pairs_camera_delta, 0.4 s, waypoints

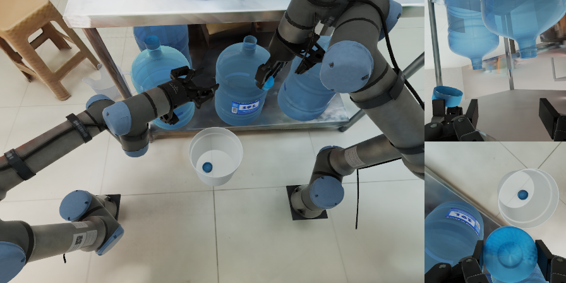R 166 -188 683, -14 41 90, -72 58 -37, 56. L -9 -193 684, 73 -47 50, -63 -74 23, 67. Camera 1181, 0 -43 -90

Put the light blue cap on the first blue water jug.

R: grip=-16 | L: position x=+121 y=+41 z=-23 rotation rx=+17.5 ry=-1.9 rz=+7.9 grip=+1
